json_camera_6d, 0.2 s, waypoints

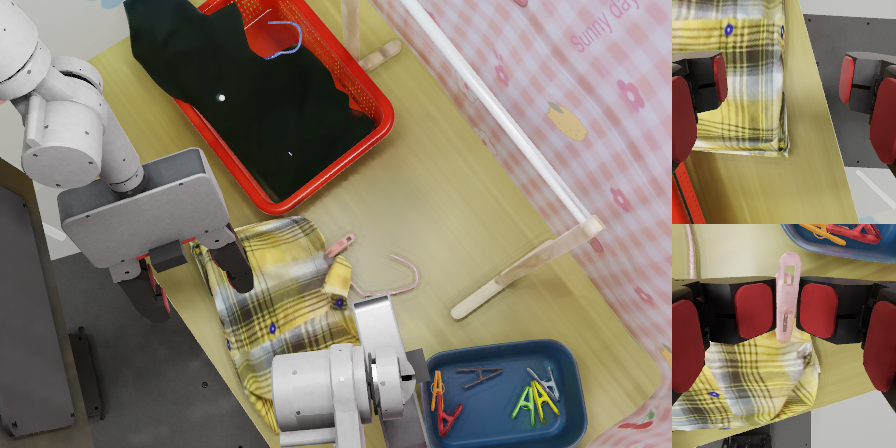R 80 214 1052, 8 18 98, 23 95 -20, 2. L -200 101 1056, 11 52 85, -96 29 -5, 106. Camera 1187, 0 -20 -98
{"right": {"position": [0.080, 0.214, 1.052], "rotation": [0.970, -0.243, -0.033, 0.232, 0.953, -0.195], "gripper": 0.002}, "left": {"position": [-0.200, 0.101, 1.056], "rotation": [0.273, 0.805, -0.527, -0.955, 0.292, -0.049], "gripper": 0.106}}

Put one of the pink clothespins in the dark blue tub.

{"right": {"position": [0.087, 0.215, 1.053], "rotation": [0.984, -0.169, -0.049, 0.157, 0.969, -0.191], "gripper": 0.000}, "left": {"position": [-0.200, 0.101, 1.056], "rotation": [0.272, 0.805, -0.527, -0.955, 0.291, -0.048], "gripper": 0.106}}
